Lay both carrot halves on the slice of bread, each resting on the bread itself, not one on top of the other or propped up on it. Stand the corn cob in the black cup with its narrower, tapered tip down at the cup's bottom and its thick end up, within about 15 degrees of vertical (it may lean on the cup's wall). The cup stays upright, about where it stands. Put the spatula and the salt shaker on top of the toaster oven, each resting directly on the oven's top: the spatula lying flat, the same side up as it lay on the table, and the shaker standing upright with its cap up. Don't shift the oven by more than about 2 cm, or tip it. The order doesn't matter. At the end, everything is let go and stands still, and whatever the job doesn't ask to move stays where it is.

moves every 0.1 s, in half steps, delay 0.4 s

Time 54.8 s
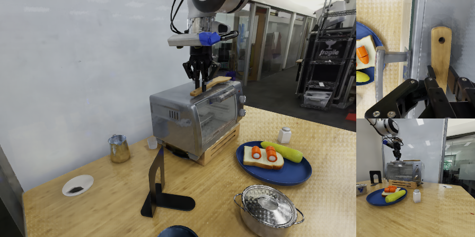C524 R518543401501600501419501558023e606467321

hold
R504498498
R506498498
R506498498
R506498498
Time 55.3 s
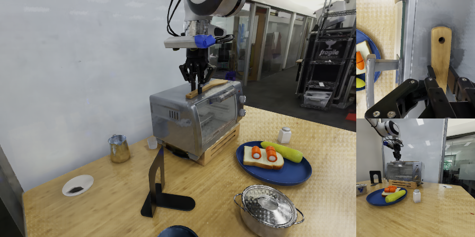C524 R514545402500600500418500557023e605469322

R506498498
R506498498
R505498496
R503498497
R503498497
R503498497500500500517
R503498497500500500517
R503498497500500500517
R503498497500500500510
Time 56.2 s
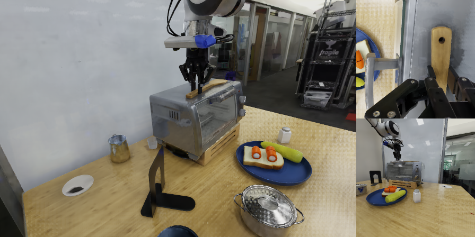C524 R515545402500600500418500557023e604469322

hold
hold
R504502498
R504502498
hold
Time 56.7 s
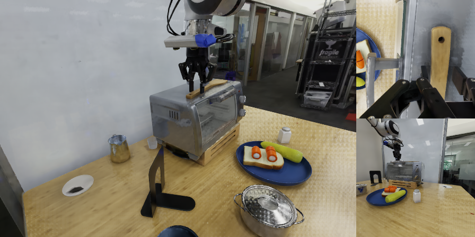C524 R515544402500600500418500557040e605469322

hold
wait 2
R501480502
R501462502
R531446496500498500520
R561436491502496499520
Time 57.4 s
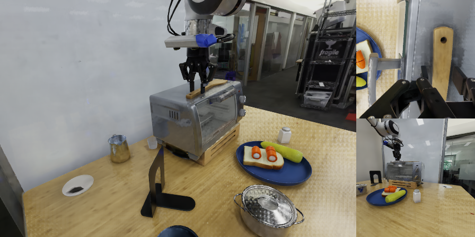C524 R515545401500600500418501557040e605468322

R609444486504488498517
R653458481506482498507
R684480479509478496500
R698498481514474496500
R701518482516472496500
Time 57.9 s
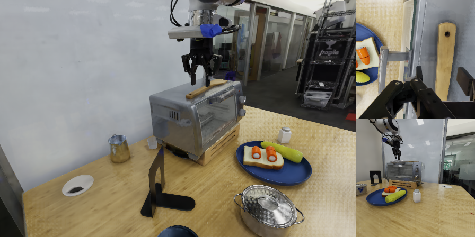C524 R521536400500600500417500555060e611464318

R697532484516470497500
R691548491516468497500
R686558497516468497500
R677570508518468497500
R669576515518468497500
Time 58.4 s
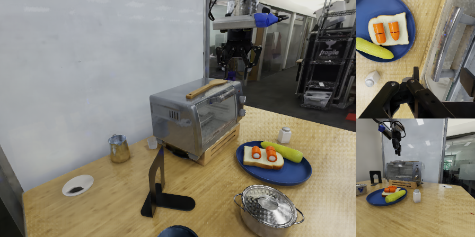C524 R555535399502600504410500543060e630452306

R659588522518468497500
R650596530518468497500
R636608540517468495500
R624618547517468495500
R595624551515474494500
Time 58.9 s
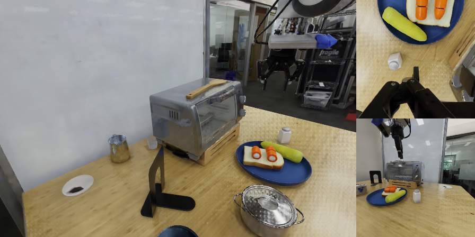C524 R589548400502599510403499526060e645448296

R574628556513480495500
R542608554510486493500
R519588551508490494500
R503552542505494496500
R496524536506496498500
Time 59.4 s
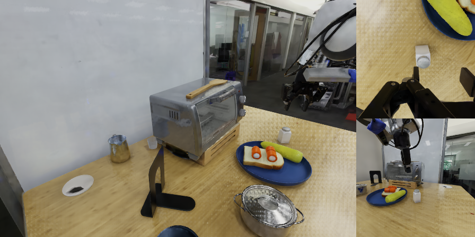C524 R612571405499598518401498510060e648448297

R495504535
R494496533
R494494531
R495494530
R496496528
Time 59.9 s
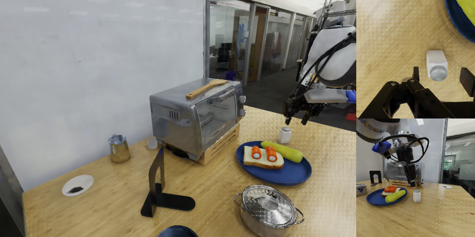C524 R615583407501598519400500507060e642450305

R498500520
R499504513
R500504506
hold
hold
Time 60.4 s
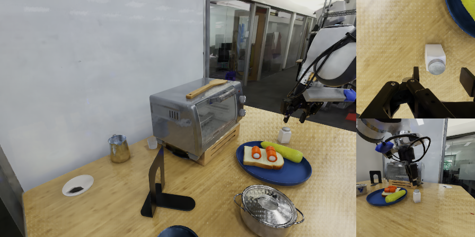C524 R614581410501598521400500506060e642450306

R497498497
R498498496
R498498496
R498498496
R500498496
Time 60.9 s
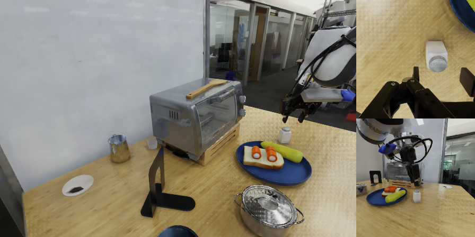C524 R615582411501598521400500506060e641450308

R501498497
R501498497
R501498497
R498498496
R498498496
R498504496
R497512499498502501500
R494534507498504501500
R493556514500506500500
R494574518
R498584520
R500582522
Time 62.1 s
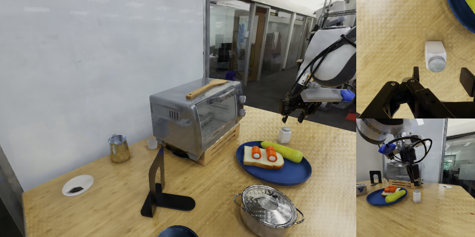C524 R614582411501598521400499507060e639451309

R503574523
R504560524
R501546523
R500530522
R499520518
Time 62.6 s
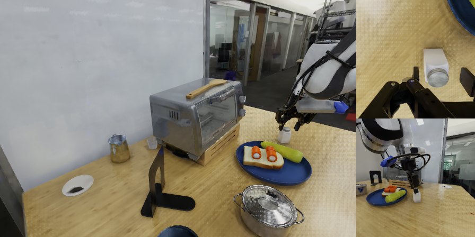C524 R613594412500598521400498509060e634454316

R500512515
R499508513
R500508511
R500508511
R499508509
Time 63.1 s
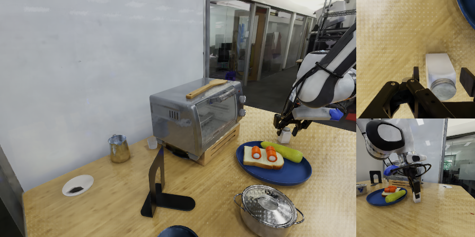C524 R614599414501598521400499509060e630457321

R500508506
R500504504
hold
hold
hold
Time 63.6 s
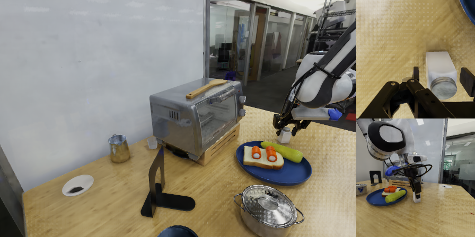C524 R614600415502598521400500509060e630457321

hold
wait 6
R501498497498500501460
R501498497498500501460
R501498497500500500460
R499498498500500500460
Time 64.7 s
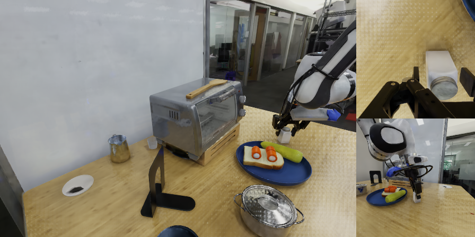C524 R613600415502598521400500509060e629458322

R498498496500500500464
R498498496500500500465
R498498496500500500465
R498498496500500500465
hold
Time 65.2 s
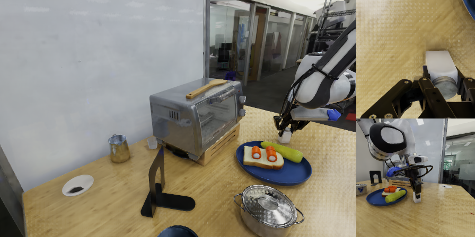C524 R614600415502598521400500509035e629458322

hold
hold
R500500496
R500500496
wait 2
R500482500
R500462500
R502430499
R506404500
R506404500
R508414499
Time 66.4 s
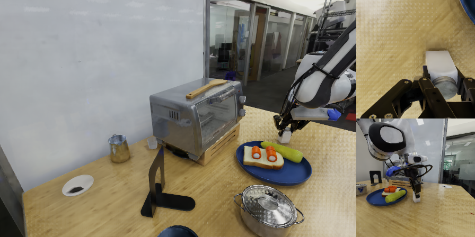C524 R613599415501598521400499508035e631456320

R508446499
R506474500
R506494500
R506504500
R507506501
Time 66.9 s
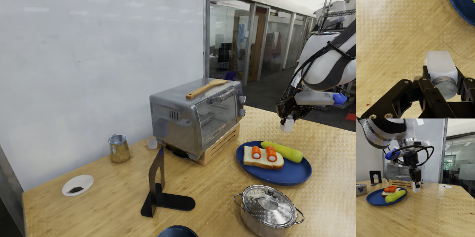C524 R613583415500598521400499507035e637452312

R508504503
R506504504
R504502505
R502502506
R500502504
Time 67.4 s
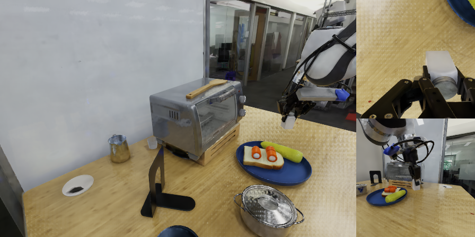C524 R613582414501598521400499508035e639451310

R500502504
R498502505
R498502505
R499502507
R500500506
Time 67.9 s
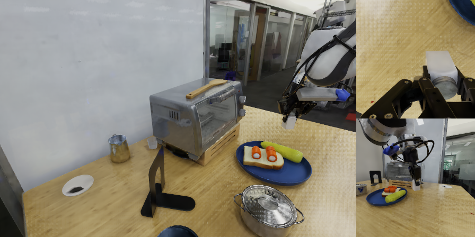C524 R614583414501598521400500509035e638451310

R500500504
hold
hold
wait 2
R492482497
R482464494
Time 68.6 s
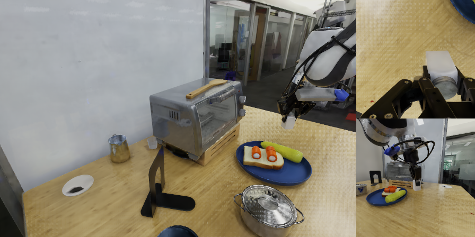C524 R614583415502598521400500509035e638451310

R463422483
R444386471
R423354461
R409336454
R398336454
R391342459
R380356473
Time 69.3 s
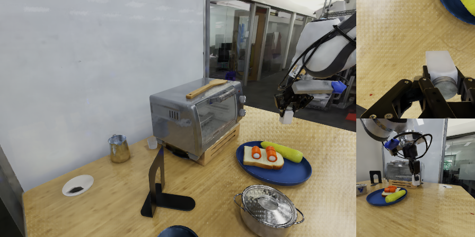C524 R607571414503598520400501509035e641450305

R372370485
R357388500
R345402513
R332426530
R321444543
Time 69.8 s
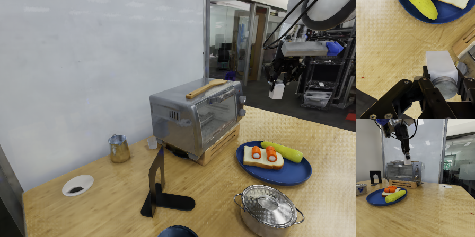C524 R586542408501598522400500509035e645448297

R312468558494500500490
R305484567494500500490
R305504578492500501490
R304520585493500503490
R318540588493500503490
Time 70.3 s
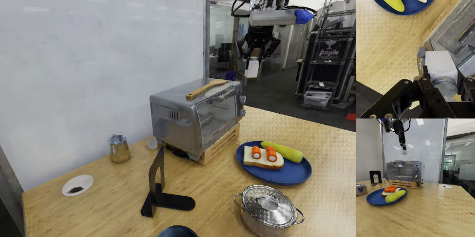C524 R559524411503597524400501509035e633452304

R330552587495498504490
R367556571496498506490
R399552554498498510490
R434540530497498508490
R460532513495498509490
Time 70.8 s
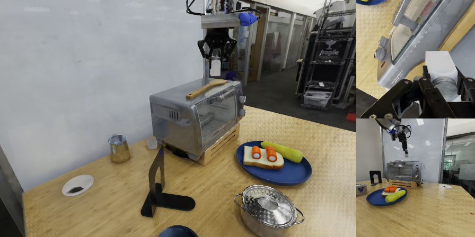C524 R530529424506597522401504510035e611465321

R473514503495498509490
R480502500495498509490
R481500497495498509490
R481500497493498509490
R483502496493498509490
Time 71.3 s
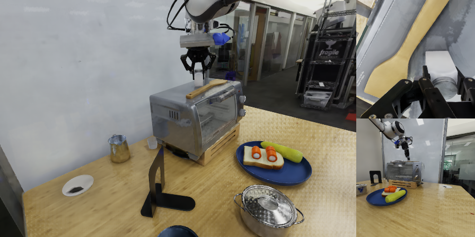C524 R519539431506597523401504510035e600478330

R483502496493498509490
R486502497494498507490
R489500500498496505490
R494500500
hold
hold
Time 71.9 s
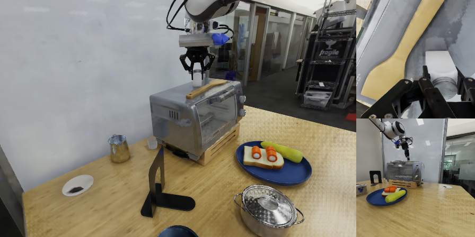C524 R518539431503598521401501511035e600479330

hold
hold
hold
hold
hold
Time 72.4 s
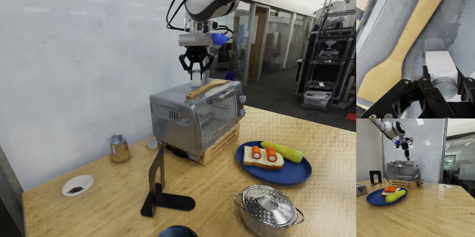C524 R517539431502598521400500509035e600479331

hold
hold
R503502497499500498525
R503502497499500498525
R503502497499500498525
R503502497499500498518
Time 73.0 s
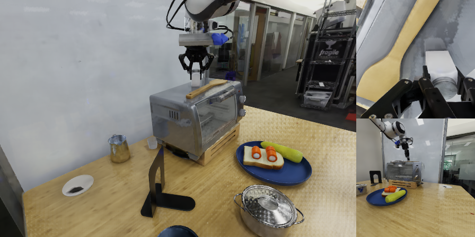C524 R517538431501598521400500509035e600479331

R503502497499500498508
hold
hold
hold
hold
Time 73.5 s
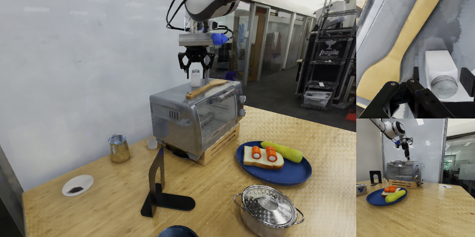C524 R517538431501598521400500508060e600479331

R502482495
R501464491
R502430484
R503400477
R529402460500498500500
R554416447502496499500
R591452429501488497500
R586478437500488496500
R611498425502482495500
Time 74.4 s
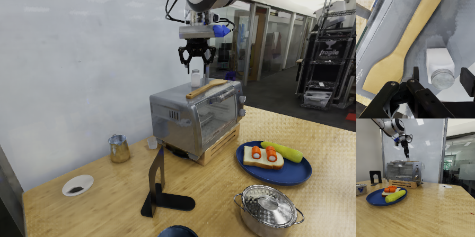C524 R517529428502598521400500508060e602476329

R632520416506474493500
R652536403506468493500
R665552393506464493500
R670562389507462495500
R670574393507462495500
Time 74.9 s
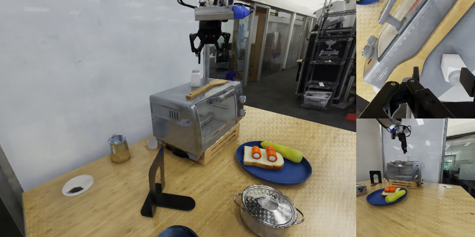C524 R530523419501598520400501499060e614463318

R667580397507462497500
R659588403507462497500
R652594407507462497500
R644600413507462497500
R637602418508462499500
